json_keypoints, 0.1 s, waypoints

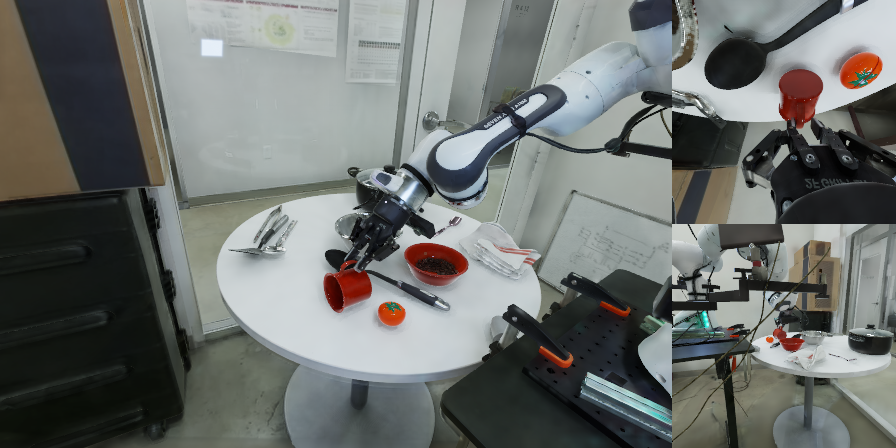R 510 174 111, 4 66 -75, -100 4 -2, 29. Camera 33 550 506, 74 -50 -45, -55 -83 3
{"arm": {"points": [505.7, 94.1, 200.5, 534.7, 172.5, 111.0, 486.1, 174.6, 110.3]}}

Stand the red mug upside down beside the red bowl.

{"arm": {"points": [510.7, 98.0, 191.8, 537.1, 178.3, 103.3, 488.5, 179.7, 103.4]}}
